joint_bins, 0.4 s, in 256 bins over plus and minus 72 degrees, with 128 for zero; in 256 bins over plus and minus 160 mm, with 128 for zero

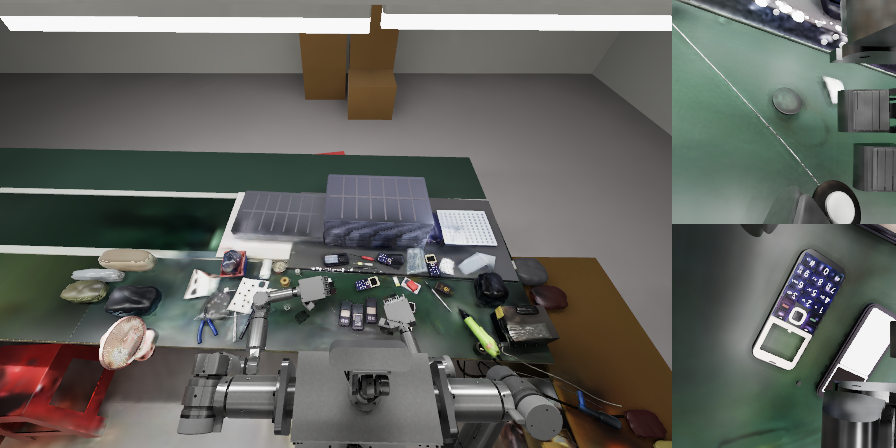R joints -141 117 -163 140 104 44 -13, 311 -169 85, -6 -10 -99, -94 35 2, 72, tips -59 -52 145, -81 -136 145, -55 -151 142, -5 -90 64. L joints -98 -84 -93 76 -90 -78 -59, 453 142 18, 20 6 -98, 63 -77 9, 22, tips -56 91 119, -60 124 119, -31 134 120, -11 105 32. Camera -84 59 1220, 62 1 -78, 1 -100 -1

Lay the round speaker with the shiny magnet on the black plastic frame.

128 128 128 128 128 128 128 154 128 128 128 128 128 128 128 128 128 128 128 128 157 141 113 158 113 123 122 42 128 128 128 128 128 128 128 128 128 128 128 128
